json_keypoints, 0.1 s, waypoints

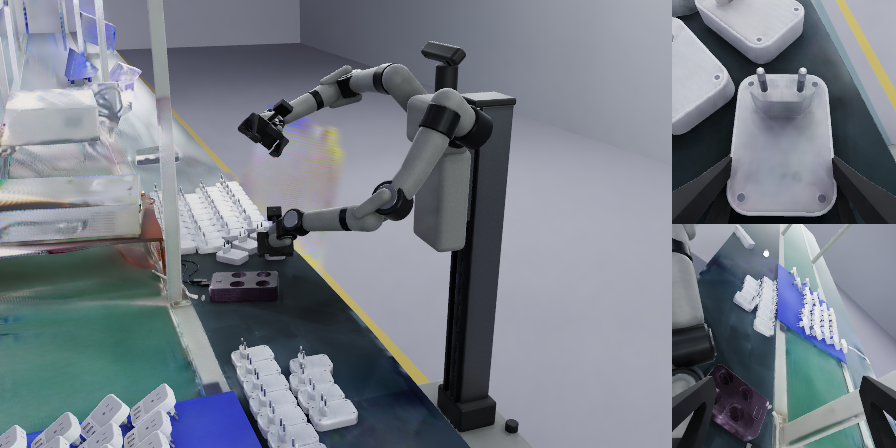R 441 -159 355, 16 97 -19, 75 1 66, 89. L 414 -202 17, -18 -74 -65, -97 24 -1, 56. Camera 921 1695 819, -32 -88 -34, -94 35 0
{"right": {"points": [422.1, -275.5, 377.7, 399.9, -159.5, 319.2, 482.1, -158.9, 391.0]}, "left": {"points": [434.8, -113.4, 95.5, 376.7, -192.5, 16.7, 450.3, -210.7, 17.2]}}

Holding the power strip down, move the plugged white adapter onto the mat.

{"right": {"points": [421.8, -275.2, 377.6, 399.5, -159.1, 318.9, 482.3, -158.7, 391.0]}, "left": {"points": [435.5, -112.6, 94.6, 369.9, -190.0, 16.2, 457.3, -211.5, 16.1]}}
